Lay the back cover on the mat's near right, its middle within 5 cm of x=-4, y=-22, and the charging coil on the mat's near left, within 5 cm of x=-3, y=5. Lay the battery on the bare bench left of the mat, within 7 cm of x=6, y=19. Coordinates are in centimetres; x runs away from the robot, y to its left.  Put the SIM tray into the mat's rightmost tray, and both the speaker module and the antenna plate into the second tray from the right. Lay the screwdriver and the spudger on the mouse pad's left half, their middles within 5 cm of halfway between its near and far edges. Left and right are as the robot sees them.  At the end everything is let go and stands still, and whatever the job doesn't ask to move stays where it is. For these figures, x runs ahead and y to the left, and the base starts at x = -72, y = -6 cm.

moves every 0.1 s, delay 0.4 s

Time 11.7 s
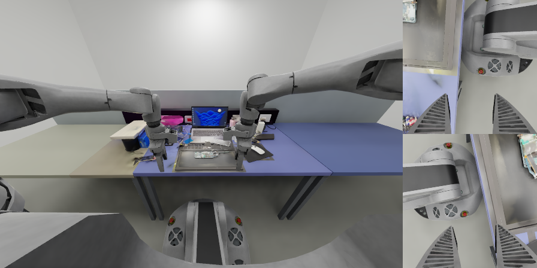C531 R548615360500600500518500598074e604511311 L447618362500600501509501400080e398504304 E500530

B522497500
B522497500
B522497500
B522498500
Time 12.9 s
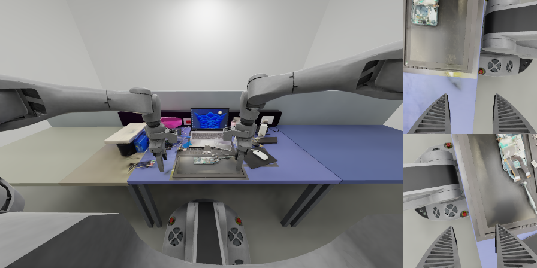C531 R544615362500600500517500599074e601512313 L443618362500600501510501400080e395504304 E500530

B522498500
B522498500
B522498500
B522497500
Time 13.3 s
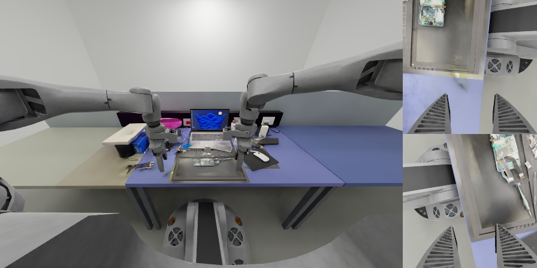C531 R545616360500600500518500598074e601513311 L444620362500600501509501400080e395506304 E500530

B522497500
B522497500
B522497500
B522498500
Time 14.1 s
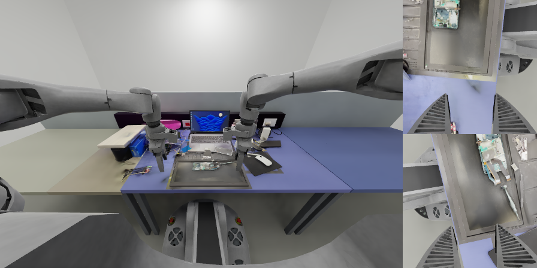C530 R549612363500600500516500599074e606509315 L448616363500600501510501401080e400502304 E500530

B522497500
B522497500
B522498501
B522498500
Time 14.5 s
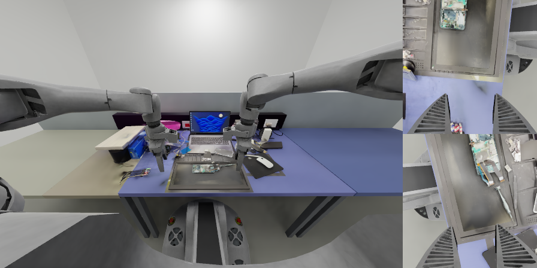C530 R547614361500600500517500598074e604511312 L446618362500600501509501400080e397504304 E500530

B522498500
B522498500
B521497500
B521497500
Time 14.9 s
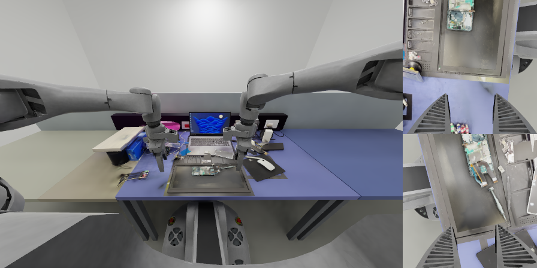C531 R551612358500600500517500599074e607509310 L450616359500600501510501400080e401502301 E500530

B521497500
B522497500
B522498500
B522498500
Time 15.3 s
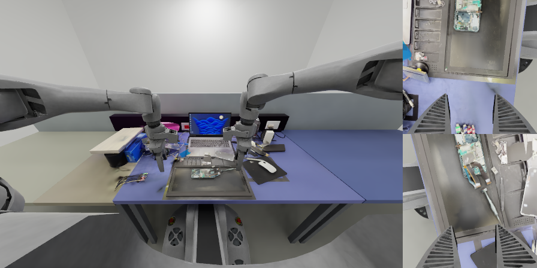C530 R549612360500600500517500598074e606509312 L448616362500600501509501400080e400502304 E500530

B522498500
B522497500
B522497500
B522497500
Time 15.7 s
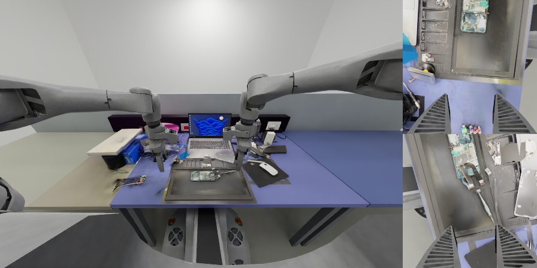C530 R549614363500600500517500599074e606511315 L448617363500600501510501401080e400503305 E500530

B522497500
B522498500
B522498500
B522498500
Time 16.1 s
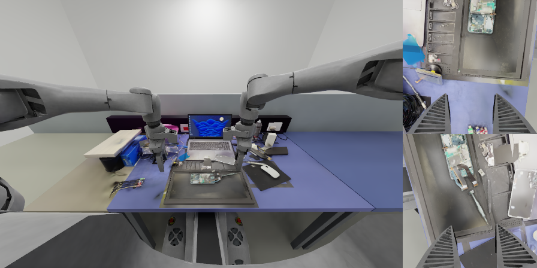C531 R546617363500600500518500598074e602514314 L445620365500600501508501400080e396506308 E500530

B522498500
B522497500
B522497500
B522497500
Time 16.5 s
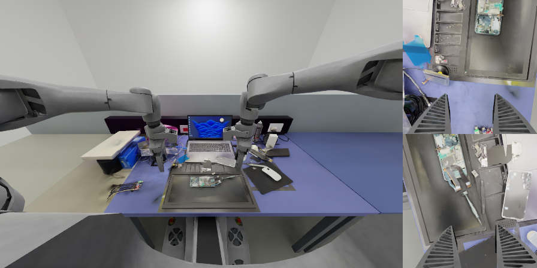C530 R549609360500600500518500598074e605506311 L448613362500600501509501400080e399499304 E500530

B522497501
B517498501
B512498500
B507499500
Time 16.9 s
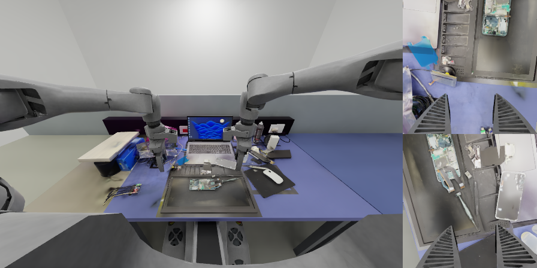C530 R549613361500600500517500598074e606510313 L448617363500600501509501400080e399503304 E500530

hold
hold
hold
hold
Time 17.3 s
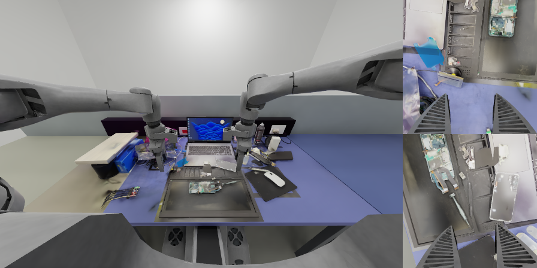C530 R551613362500600500517500598074e607509313 L450616363500600501509501400080e401502305 E500530

R498507510501502500500
R496515520502504499500
R494522524502505499500
R493525524502505499500
R494525523502505499500e482511511
R494524521502505499500e483509510
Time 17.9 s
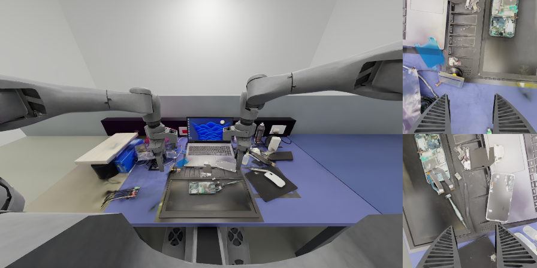C530 R550614365500600502519498598074e606511314 L450616363500600501509501400080e401502305 E500530

R494520522503504500500
R494519517502503500500
R495516512501503500500
R496512508
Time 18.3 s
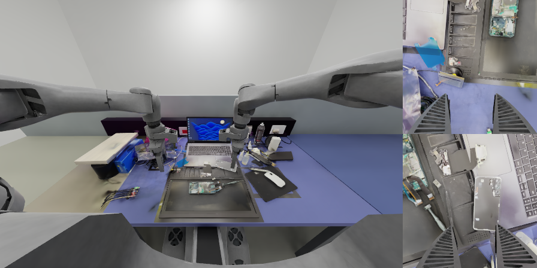C530 R548622375502600506526494596074e599516318 L450616363500600501509501400080e401502305 E500530

R497511505e492499503
R497511504e493497503
R497506506501500500500
R497505505
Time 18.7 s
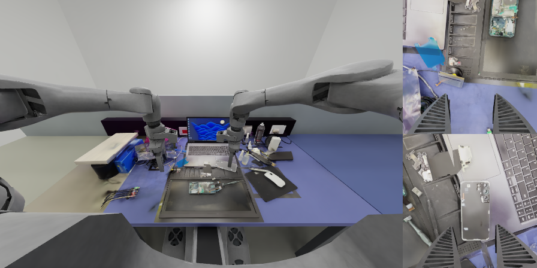C530 R547628382503600509531491595074e594520321 L450616363500600501509501400080e401502305 E500530

R499507502
R499509502500501500500
R500509502
R499507500e497498501
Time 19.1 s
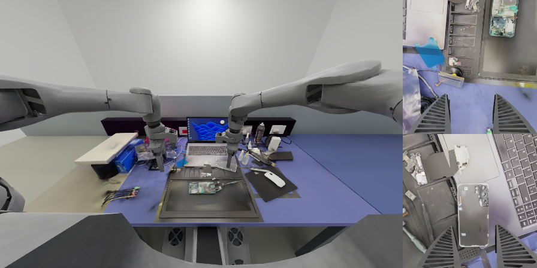C530 R546631384503600509531490595074e592520322 L450616363500600501509501400080e401502305 E500530

R499504499e498496501
R499499502
R499498502
hold
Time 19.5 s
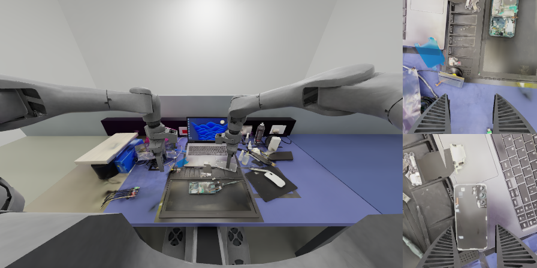C530 R546634385503600509532490594074e591521322 L450616363500600501509501400080e401502305 E500530

hold
hold
R501505499
R501510499
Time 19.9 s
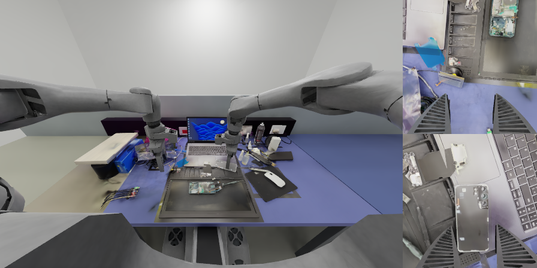C530 R546635385503600509532490594074e590521323 L450616363500600501509501400080e401502305 E500530

R501513499
R501514498
R500510498
R500508498
R500506499
R500505499
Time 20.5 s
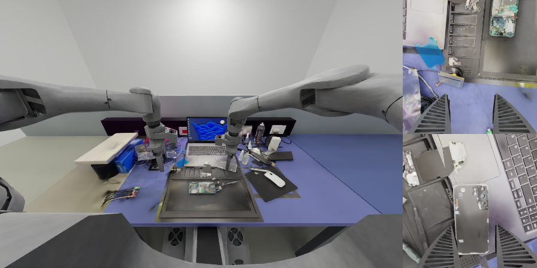C530 R546637386503600510532490594074e590522322 L450616363500600501509501400080e401502305 E500530

R501503499
R501502499e500496500
R501502499
hold
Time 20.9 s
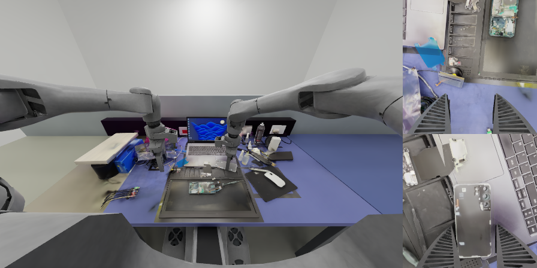C530 R546639385503600509532490594074e590523323 L450616363500600501509501400080e401502305 E500530

hold
hold
R500500500500500500487
R500500500501500500487
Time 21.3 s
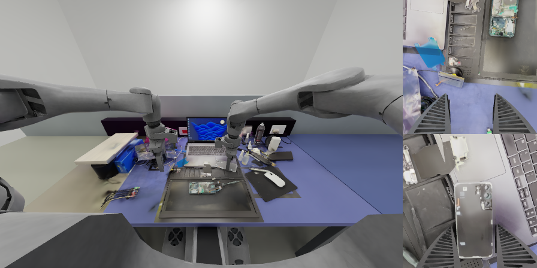C530 R546640385503600509532490594074e590523323 L450616363500600501509501400080e401502305 E500530

R500500499500500500494
hold
hold
hold
R500496500
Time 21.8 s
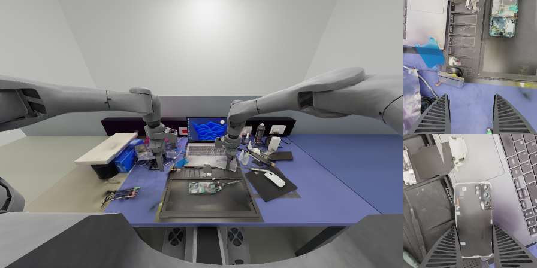C530 R546640385503599510532490594062e590523323 L450616363500600501509501400080e401502305 E500530

R500492500
R499484495
R499478489
R500483494
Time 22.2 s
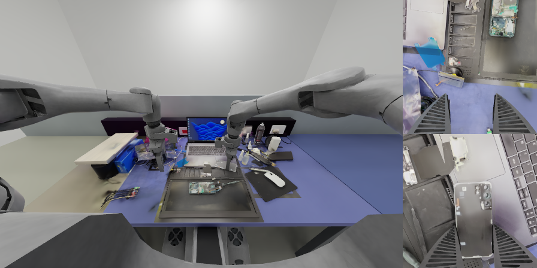C530 R546640385503600510532490594062e590522323 L450616363500600501509501400080e401502305 E500530

R501492500
R500498501
hold
hold
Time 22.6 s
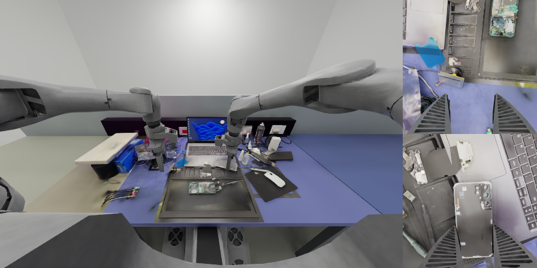C530 R546635382503600509532491594062e591519322 L450616363500600501509501400080e401502305 E500530

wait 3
R500494490
R500489481
R500490471499497500500
R501495466499495500500 Le505487501
R500497465499495500500 Le506485501
R500498465498495500500e512485493 L499497511501503495500
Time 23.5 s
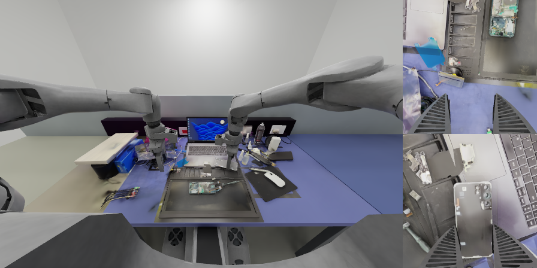C530 R545632380503600509532490594062e593518321 L450616363500600501509501400080e401502305 E500530

R500499464498494500500e510483493 L497507510499505490500
R498497467500494500500 L494512510499505488500
R498498466499494500500 L495513509499505488500
R500500463498494499500 L496513510498506487500e495504496
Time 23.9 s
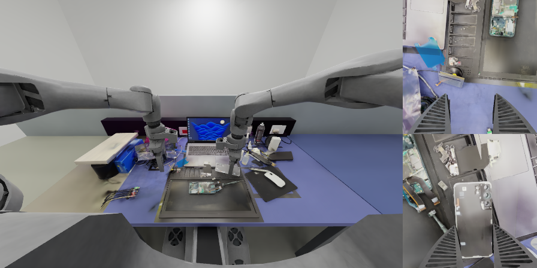C530 R545630366502600507526492596062e599515318 L450616363501600501508501400080e401500304 E500530

R500500464498495500500 L497513510498506487500e499504500
R501502463498495500500e506487494 L499510513499505487500
R500502463498495500500e504485495 L500511511499505486500
R496500467499494500500 L500513510499505486500
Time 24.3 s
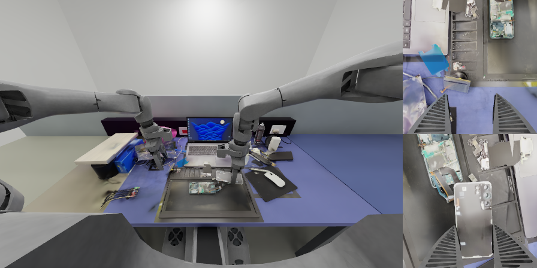C530 R544630352502600506518494598062e603511316 L448619367516599499500499400080e397503301 E500530

R497507472500495500500 L502512510499505487500
R500514476499496500500 L503511509499504488500
R500515479498497500500e498499501 L504509508500503490500
R499513482e496496502 L505508508500502491500e517508517
